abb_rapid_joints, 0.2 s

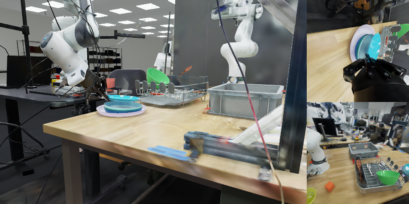R joints -42 36 0 -123 47 122 -68, 405 -186 82, 15 69 -70, 17 68 71, 2. Camera 1098 -900 237, -52 84 -18, 85 53 0
MoveAbsJ [-41.7,36.0,0.0,-123.2,47.0,121.6,-68.5], vmax, fine, tool0;
g_MoveTo 2.3;

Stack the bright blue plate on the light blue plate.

MoveAbsJ [-41.9,39.0,0.6,-121.3,48.2,122.6,-69.8], vmax, fine, tool0;
g_MoveTo 0.2;
